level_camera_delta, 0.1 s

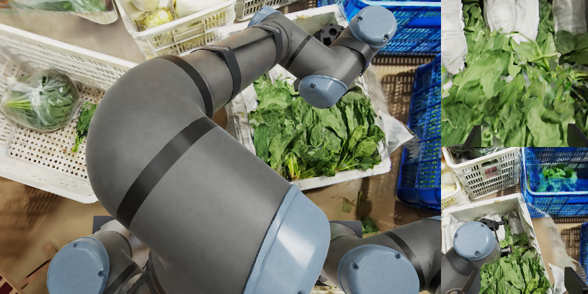R 350 321 217, 2 88 47, 100 -1 -3, 88. L 267 749 287, 0 100 0, 99 0 13, 87. Camera 1092, -1 99 16, 100 1 0

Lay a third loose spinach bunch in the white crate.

L509504501500500500499
